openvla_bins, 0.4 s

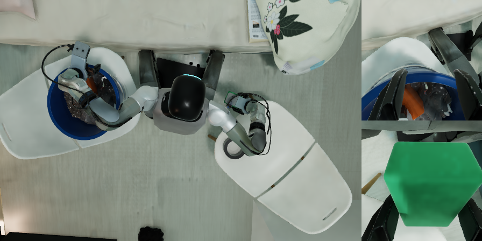R 262 -93 1403, -36 -28 89, 39 -91 -12, 60. L -335 -218 1117, 25 -53 81, 94 35 -6, 54. Camera 1908, -1 18 -98

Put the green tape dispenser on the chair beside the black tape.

172 193 144 111 196 133 61 93 179 142 87 122 72 177
